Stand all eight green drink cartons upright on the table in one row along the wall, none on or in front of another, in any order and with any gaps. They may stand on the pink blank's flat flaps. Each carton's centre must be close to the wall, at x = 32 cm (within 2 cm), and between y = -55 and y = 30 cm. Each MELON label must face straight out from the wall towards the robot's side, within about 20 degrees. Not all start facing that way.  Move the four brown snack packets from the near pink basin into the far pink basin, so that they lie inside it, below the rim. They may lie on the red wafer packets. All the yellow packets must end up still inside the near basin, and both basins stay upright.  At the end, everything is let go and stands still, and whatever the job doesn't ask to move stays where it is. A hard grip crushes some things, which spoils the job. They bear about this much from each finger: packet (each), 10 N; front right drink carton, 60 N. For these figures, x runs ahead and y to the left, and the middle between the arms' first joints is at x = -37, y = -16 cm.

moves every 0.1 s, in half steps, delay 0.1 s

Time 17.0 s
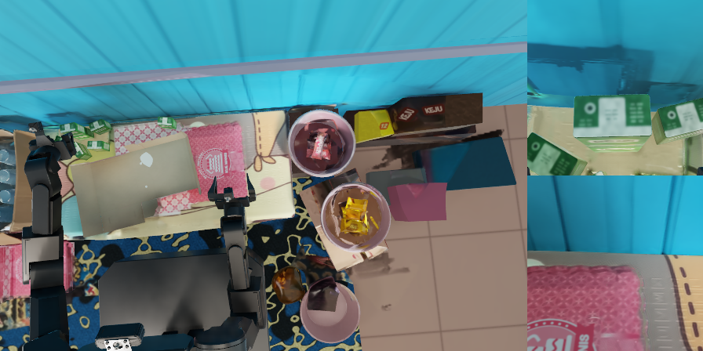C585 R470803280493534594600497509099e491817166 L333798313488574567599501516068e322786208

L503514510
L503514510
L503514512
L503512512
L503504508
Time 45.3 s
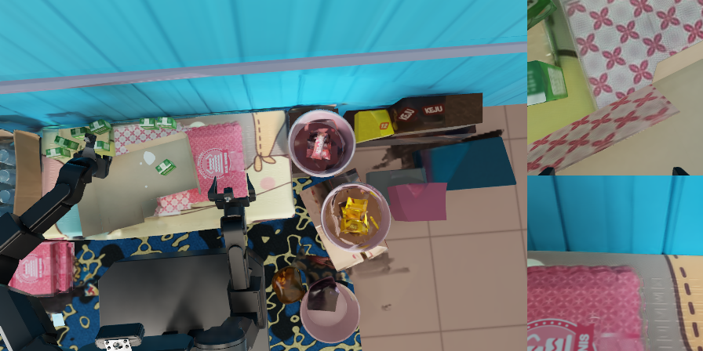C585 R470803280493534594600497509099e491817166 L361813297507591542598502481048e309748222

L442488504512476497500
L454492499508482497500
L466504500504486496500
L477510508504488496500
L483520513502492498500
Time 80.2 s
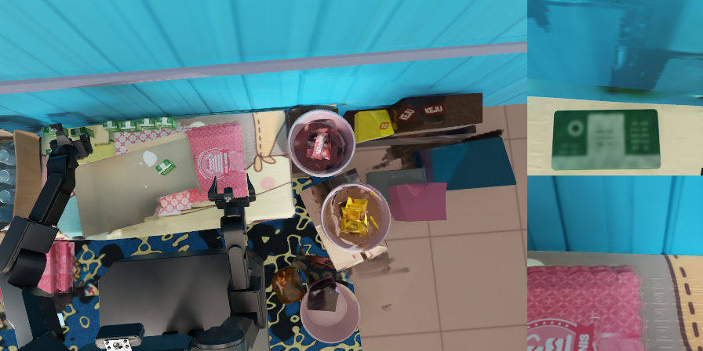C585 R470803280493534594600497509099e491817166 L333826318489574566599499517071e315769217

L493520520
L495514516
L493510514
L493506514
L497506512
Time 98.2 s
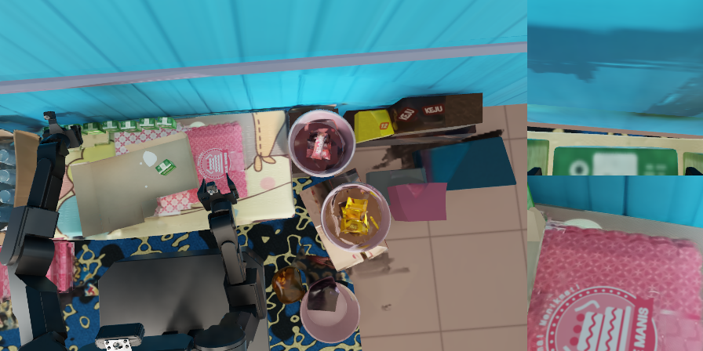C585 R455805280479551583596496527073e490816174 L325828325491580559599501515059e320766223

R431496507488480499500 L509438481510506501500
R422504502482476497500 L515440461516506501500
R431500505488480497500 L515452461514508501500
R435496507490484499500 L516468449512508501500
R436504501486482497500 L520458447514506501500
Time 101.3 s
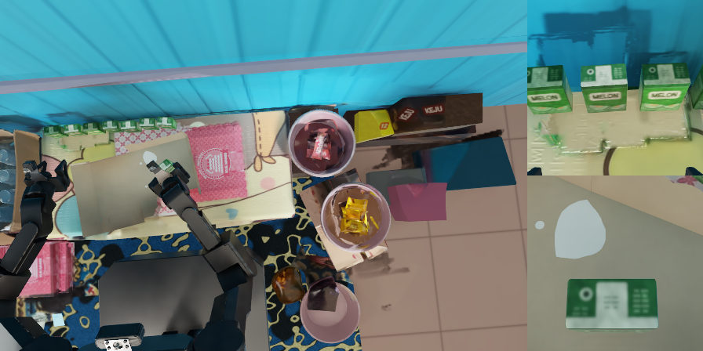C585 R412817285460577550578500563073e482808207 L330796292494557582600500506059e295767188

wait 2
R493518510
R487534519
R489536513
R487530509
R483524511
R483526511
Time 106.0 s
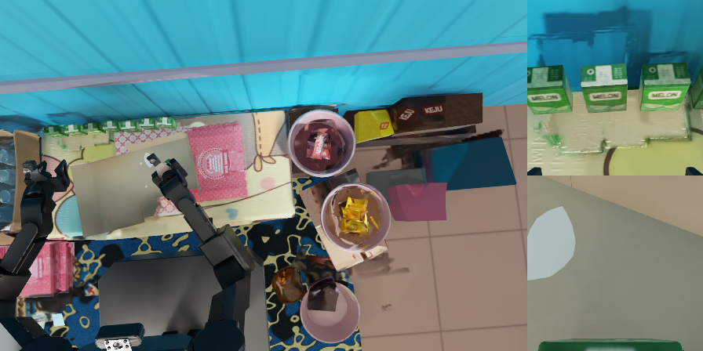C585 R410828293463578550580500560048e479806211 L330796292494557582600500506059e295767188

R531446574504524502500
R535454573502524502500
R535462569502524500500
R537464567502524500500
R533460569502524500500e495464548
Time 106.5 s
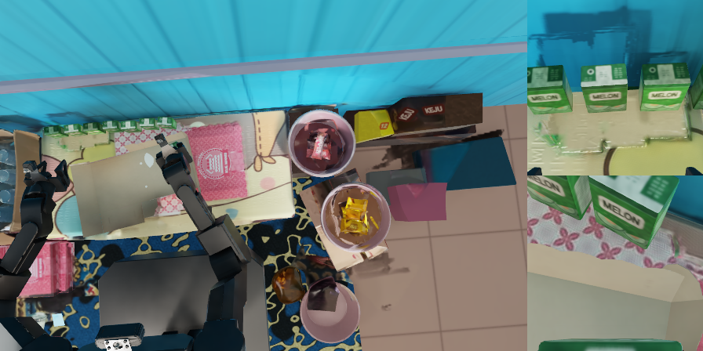C585 R418819308473577558590500543048e477801219 L330796292494557582600500506059e295767188

R533458569502524500500e494460550
R533458569502520498500
R535464565500522500500
R535466565500524500500
R533462565500524500500
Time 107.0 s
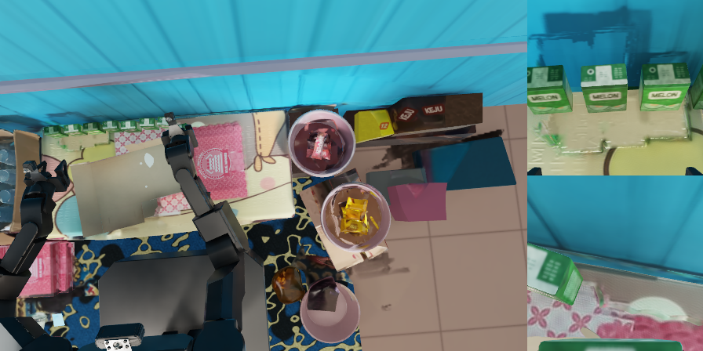C585 R427811323485577562597500524048e475793229 L330796292494557582600500506059e295767188

R528472560500522500500
R528482554502524500500
R519508537500514500500
R512526525e501480516
R507550513e503490508
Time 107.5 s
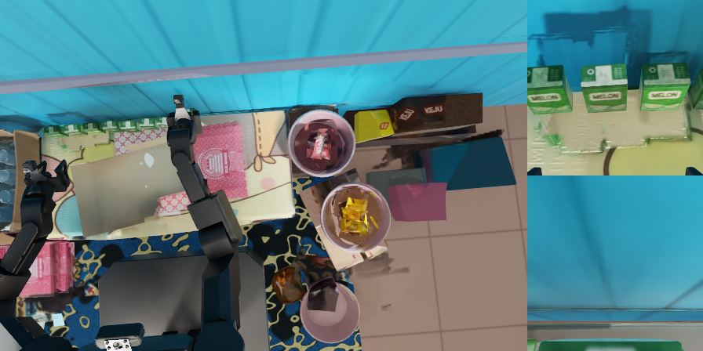C585 R433809334495576565600500508048e471786236 L330796292494557582600500506059e295767188

R511562509
R508566505
R508548499
R504540496
R498536498
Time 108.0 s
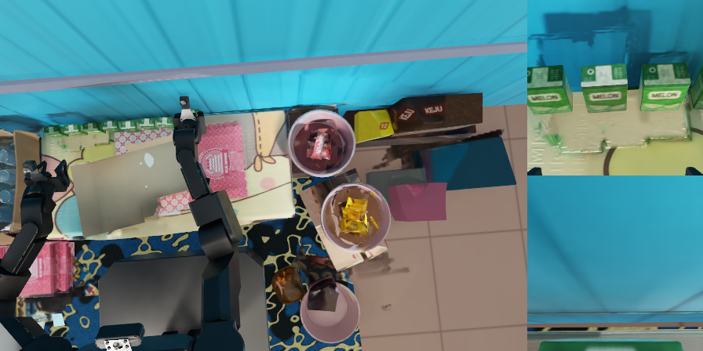C585 R435820337496576565600499507048e471786236 L330796292494557582600500506059e295767188

R498540496
R494540494
R492534493
R490528493
R492524493
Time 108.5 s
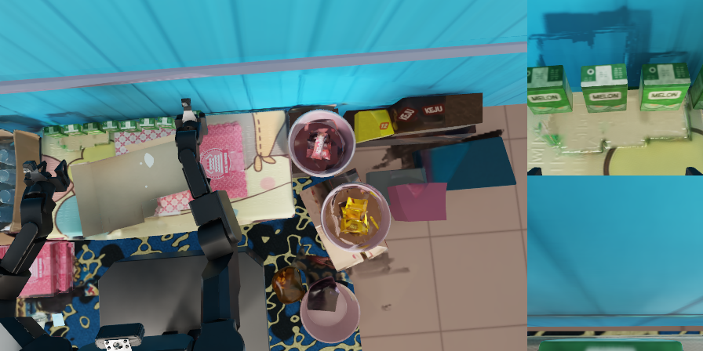C585 R435827337496576565600499507048e471786236 L330796292494557582600500506059e295767188

R492522495e502494506
R492522495e502492506
R502520498
R510510501
R508506501
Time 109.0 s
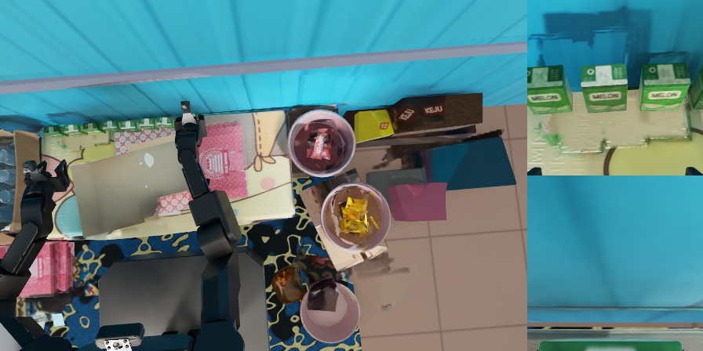C585 R433831336494576565600500508048e470785236 L330796292494557582600500506059e295767188

R508506501
R508506499
R508506499
R508506501
R506504500
R504504498
R504504498498502498525
R502504498498502500525
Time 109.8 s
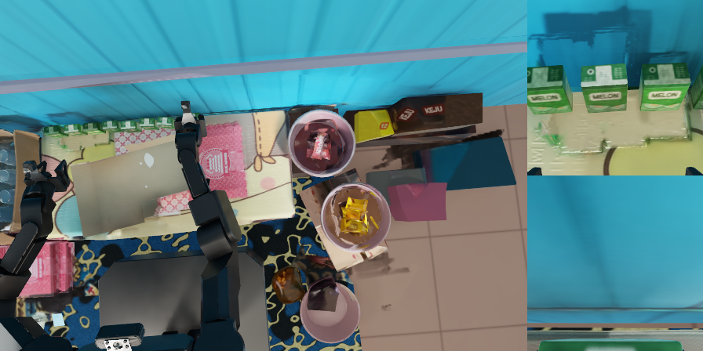C585 R433831336495576565600500508052e470785237 L330796292494557582600500506059e295767188

R502500500500500500517
R500494504
R498494502
R498496502
R498496502
R500474502
R500452502
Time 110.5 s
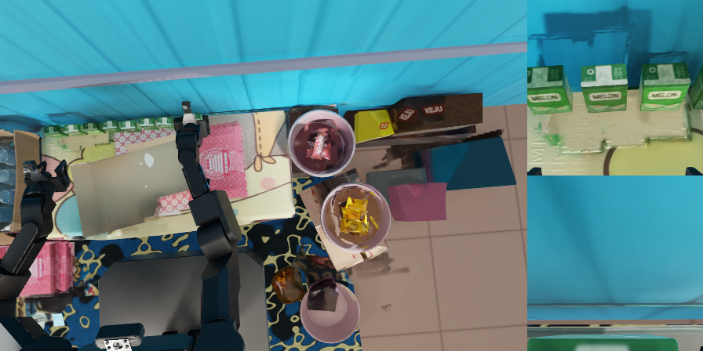C585 R434832335495578563600500507071e471785237 L330796292494557582600500506059e295767188

R502424502
R514416501
R543434493504504496500
R559458482502506496500
R571486467500504498500
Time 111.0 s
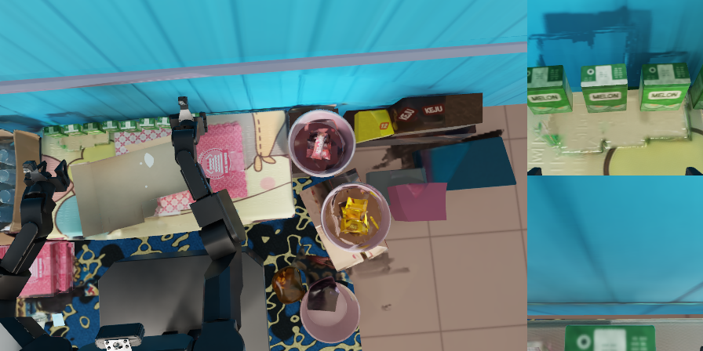C585 R435816334494578563600502507071e475785236 L330796292494557582600500506059e295767188

R577504457496506498500
R579504458496506498500
R552496476
R554494476500504500500
R565498467496506500500
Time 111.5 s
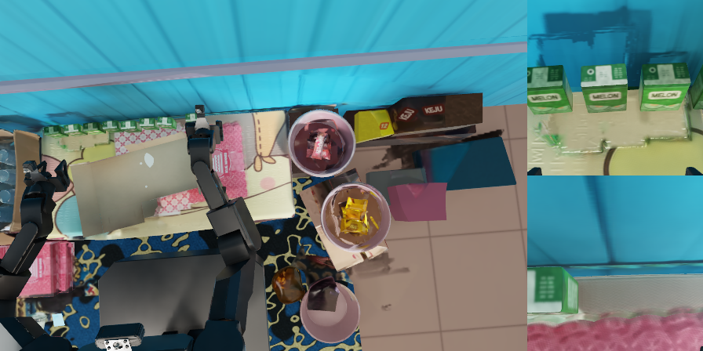C585 R448815326497580560600500505071e487791229 L330796292494557582600500506059e295767188

R583500460496508500500
R564502473498508500500
R556498474500506502500
R559496466498504502500
R581500458496508500500
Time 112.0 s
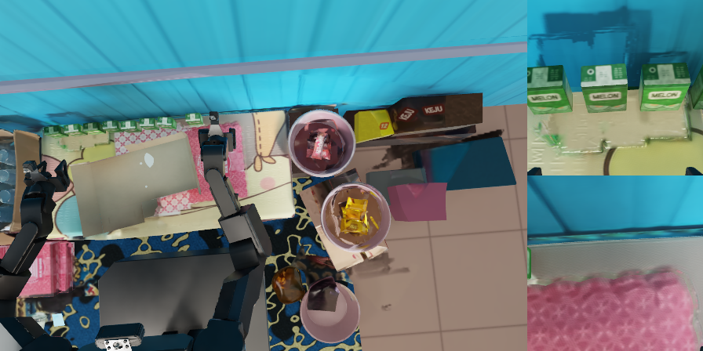C585 R461814318499582558600501501071e495794224 L330796292494557582600500506059e295767188

R566502473498508498500
R554498472498506500500
R557496464496504502500e550498470
R583498458496508500500e567496459
R570500471498506496500
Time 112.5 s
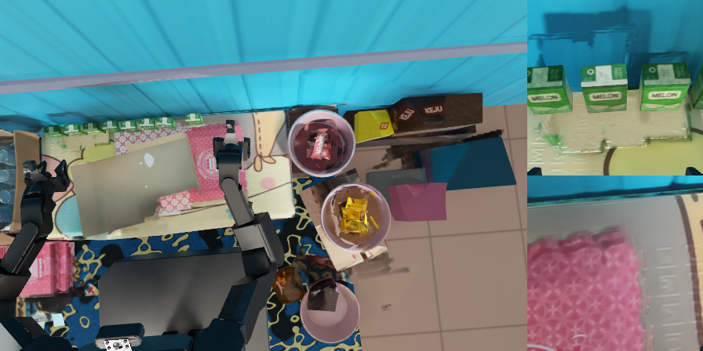C585 R476814310502584554600500497071e505795217 L330796292494557582600500506059e295767188

R550500470498504500500
R557498462496506502500
R577498455496508500500
R566498471498506500500e554484470
R556496470498504500500e552480472
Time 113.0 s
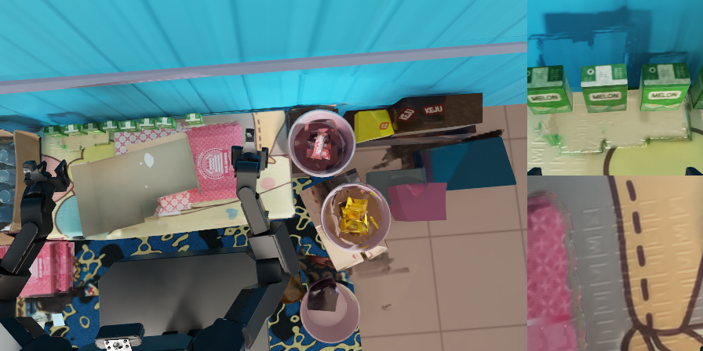C585 R488814303502586551600502493071e516794209 L330796292494557582600500506059e295767188

R563496462496504496500
R570500453494506498500
R551504466496506500500
R554496468498506500500e548476467
R559496460496504502500e559468462
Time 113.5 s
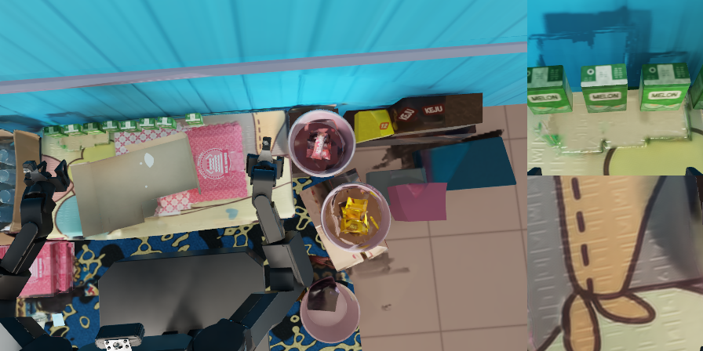C585 R498813296501588548599504490071e526790202 L330796292494557582600500506059e295767188

R584498450494504494500
R551502466496504496500
R544500467494502500500
R555494462492500501500e552456468
R582496450490504497500e567440455
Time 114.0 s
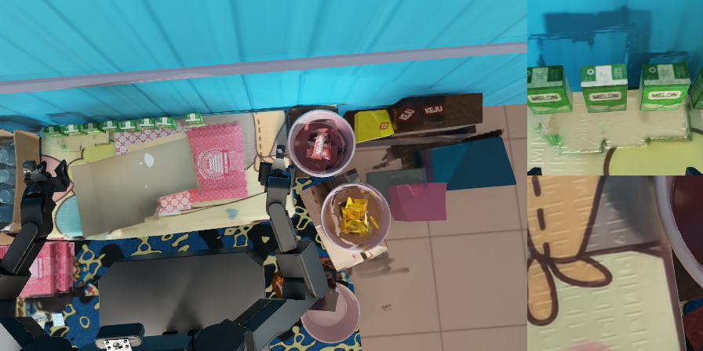C585 R508814288502590543599503490071e535785196 L330796292494557582600500506059e295767188

R567494465493504491500
R541504463492500497500
R543504457490498501500
R566504445488500499500e549440455
R562490468494504496500e546436473
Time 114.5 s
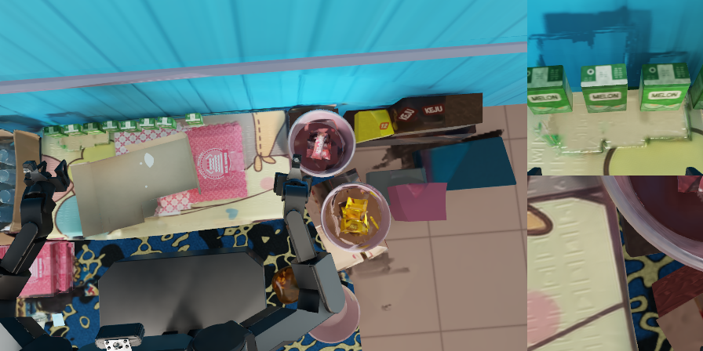C585 R522815277500594534599504489071e546775187 L330796292494557582600500506059e295767188

R561492466493502491500
R547504455490498499500
R560510442486500501500
R559494464492504495500e530442474
R558488472494504496500e528436480
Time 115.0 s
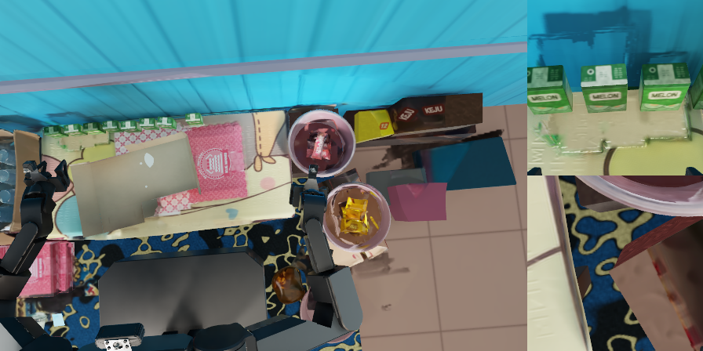C585 R534814268501596528599502488071e554763179 L330796292494557582600500506059e295767188

R559500456488500497500
R572506443486502497500
R557502464492504497500
R556494468492504495500
R557496462492502499500e515438481
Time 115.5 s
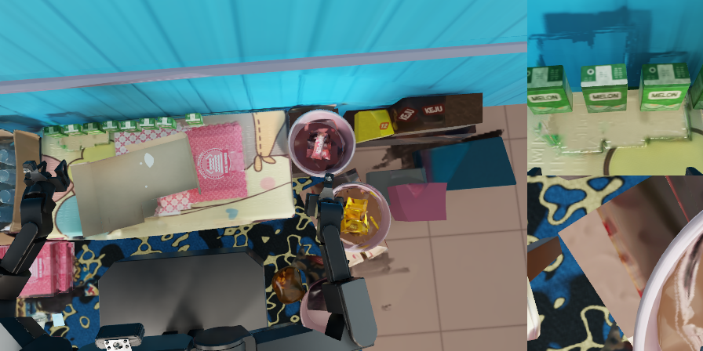C585 R544815259500598520599503490071e559750174 L330796292494557582600500506059e295767188

R578498448486502497500e518422479
R565494465490504493500
R556494470494504496500
R555500460490502499500
R578498448486504495500
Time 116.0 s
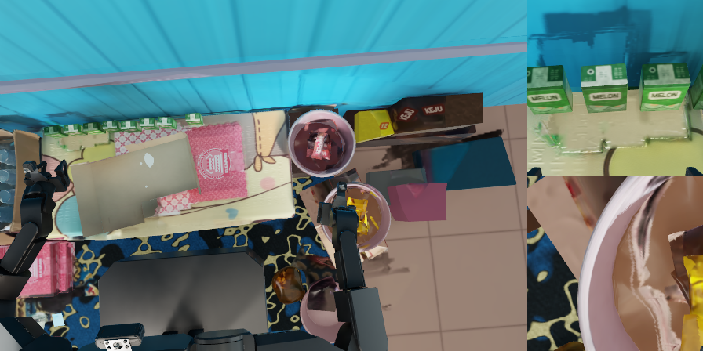C585 R554816249498599513599503490071e561741170 L330796292494557582600500506059e295767188

R558490472494504496500
R554492468492502495500
R551494466492500499500
R565498459488504497500
R554494472492504497500
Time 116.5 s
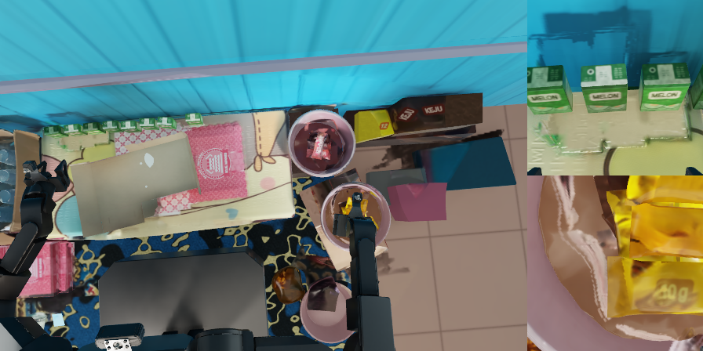C585 R566816239499600504599502489071e562732168 L330796292494557582600500506059e295767188

R541498481
R531506482496502498500
R523514488
R517520493
R508522495
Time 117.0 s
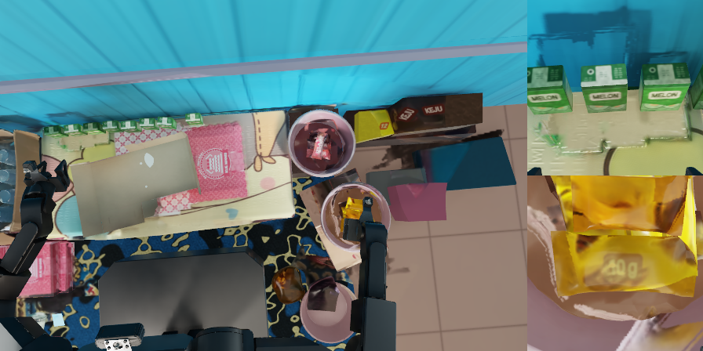C585 R573818235500600500599500488071e562732167 L330796292494557582600500506059e295767188

R508512505
R506510506
R506512504
R506514502
R508508501
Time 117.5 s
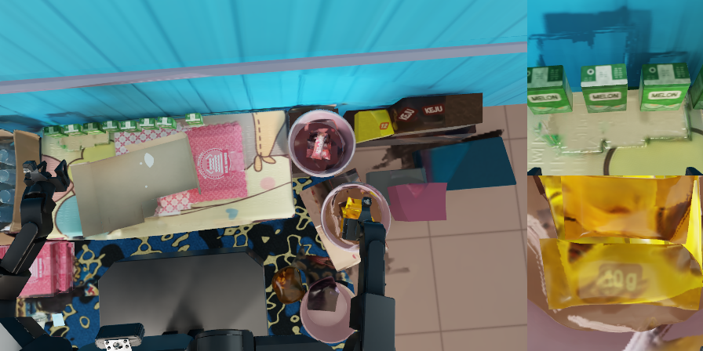C585 R573821236500600500599500488071e562733169 L330796292494557582600500506059e295767188

R508504499
R504504496
R504504496
R504504496
R504504498
R502504498
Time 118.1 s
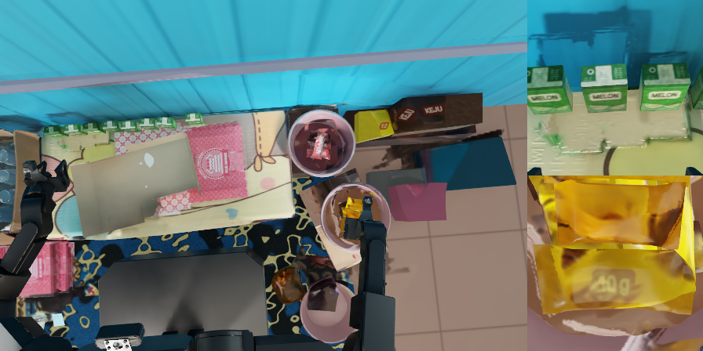C585 R575821236501600500599499488071e562733169 L330796292494557582600500506059e295767188

R498504498
hold
hold
hold
R500516500500500502528
R500530500500500502528
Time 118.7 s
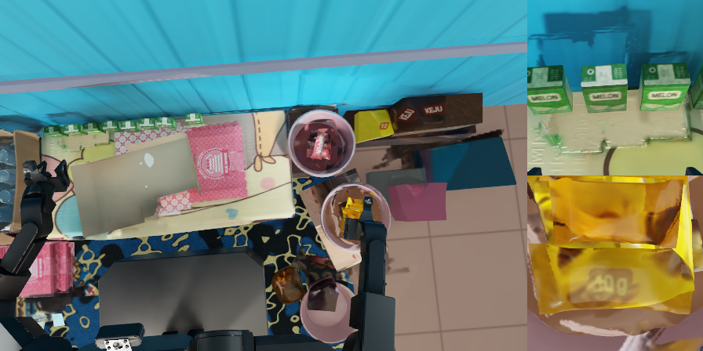C585 R575822236501600500599499489082e562735169 L330796292494557582600500506059e295767188

R500546500500502502517
R502546498
R502538502
R504520500
R504516504
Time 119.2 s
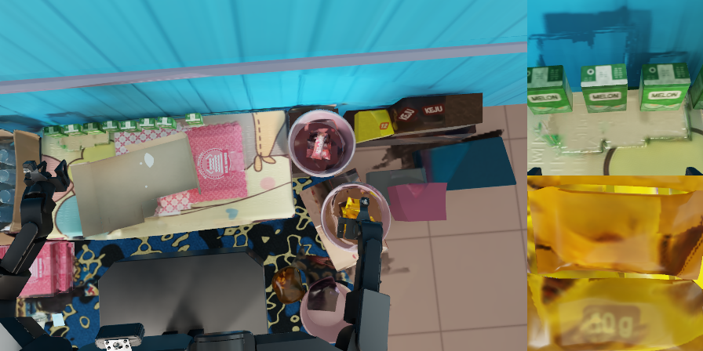C585 R575832236500600500599500488098e561744170 L330796292494557582600500506059e295767188

R504516504
R502518506
R502518502
R502514504
R502514502
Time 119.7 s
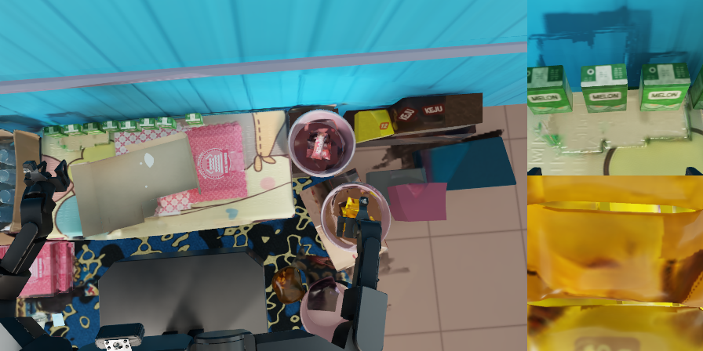C585 R575835236500600500599500488098e560747170 L330796292494557582600500506059e295767188

R502514502
R502510502
R502502504
R502500502
hold
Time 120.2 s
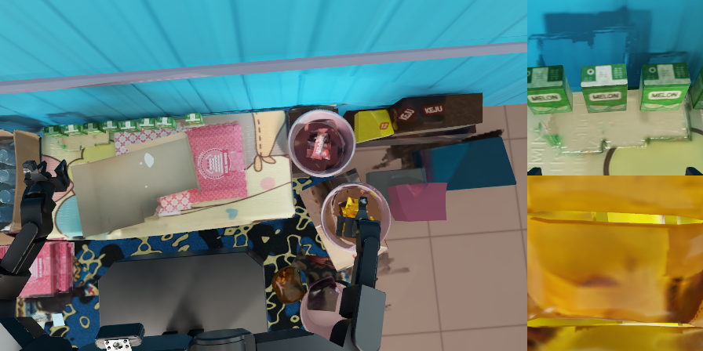C585 R575838237500600500599500488098e559750171 L330796292494557582600500506059e295767188

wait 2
R500498502500502500495
R500498502500502500495
R498498502500500500495
R498500502500500500495
R498500502500500500495
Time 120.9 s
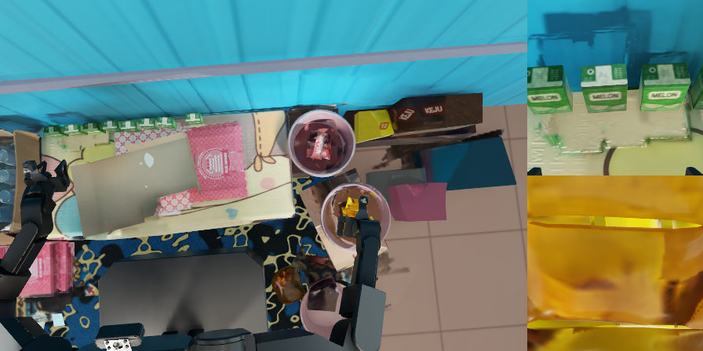C585 R575837237500600500599500488093e559750171 L330796292494557582600500506059e295767188

R498500502500500500495
R500500500500500500495
R500500500500500500495
R500500500500500500495
hold
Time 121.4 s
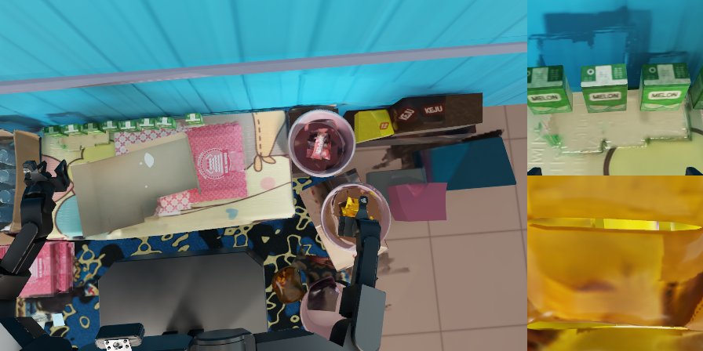C585 R575837237500600500599500488086e559750171 L330796292494557582600500506059e295767188

hold
R500484500500500500509
R500466500
R500462498
R508464495
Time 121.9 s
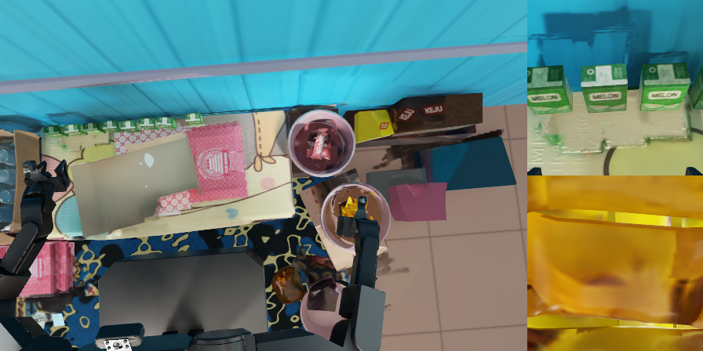C585 R573836236498600499599502487086e560748171 L330796292494557582600500506059e295767188

R513468491496498498500
R511476485492494497500
R510482469486490499500
R511486457484490499500
R513488461486492499500
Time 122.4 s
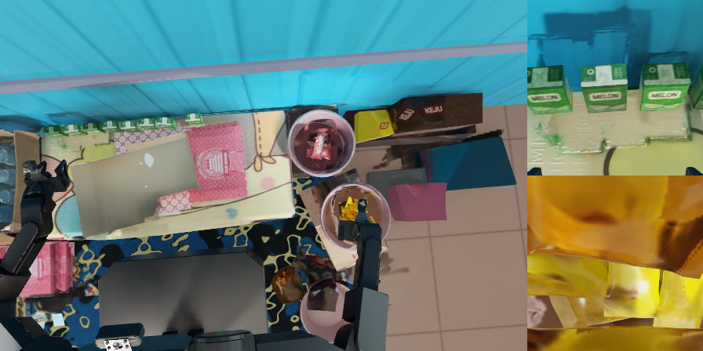C585 R574834231499600492600501492086e561744170 L330796292494557582600500506059e295767188

R510492475490494499500
R509496489494496500500
R511504491
R510510495
R512508501
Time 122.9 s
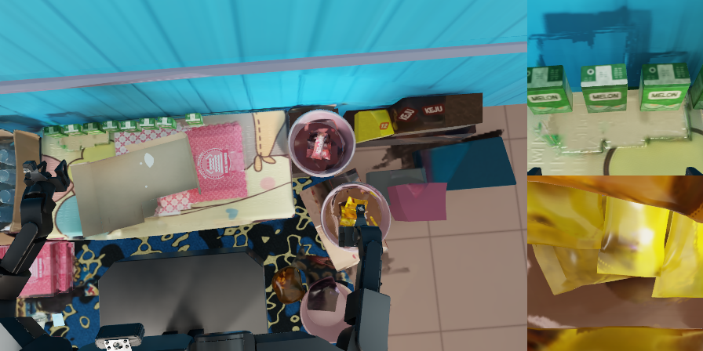C585 R575834227499599487600500496086e561743170 L330796292494557582600500506059e295767188

R506512500
R502518496
R502518496
R504512498
R504506498
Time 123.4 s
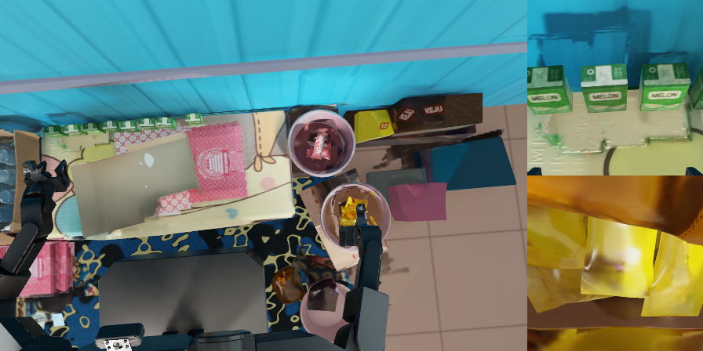C585 R576838227499599486600500496086e560745170 L330796292494557582600500506059e295767188

R504502498
R504500498
R504500498
hold
hold
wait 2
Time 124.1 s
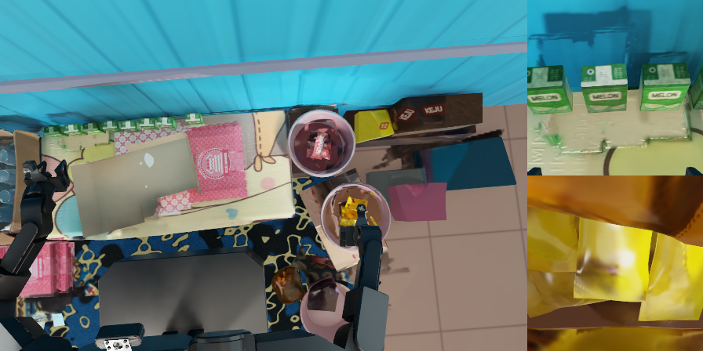C585 R576838227499599486600500495086e560746170 L330796292494557582600500506059e295767188

hold
R500500500500500500514
R500500500500500500507
hold
hold
hold
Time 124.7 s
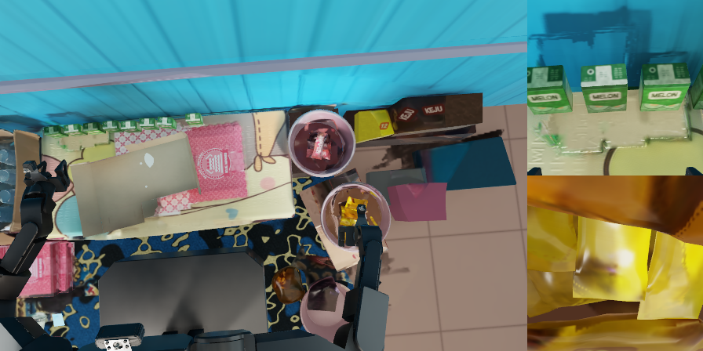C585 R576838227499599486600500495094e560745170 L330796292494557582600500506059e295767188

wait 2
R500480500
R500460500
R498446506
R509428521
R507438547508502497500
R504456554510504497500
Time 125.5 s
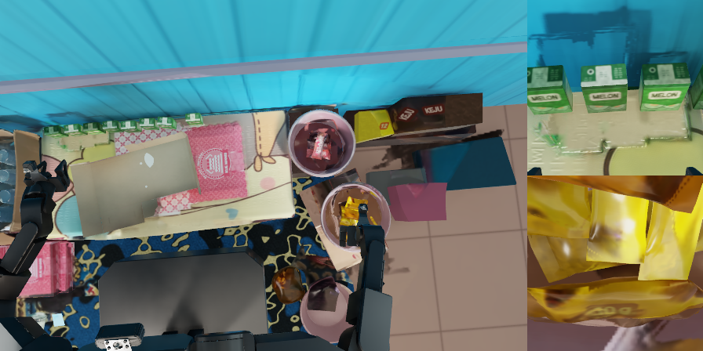C585 R576830228499599486600500494094e561741171 L330796292494557582600500506059e295767188

R501468574514506499500
R504476581514508499500
R497496564512510503500e492532529
R498500556510510503500e492524531
R504492550506508500500
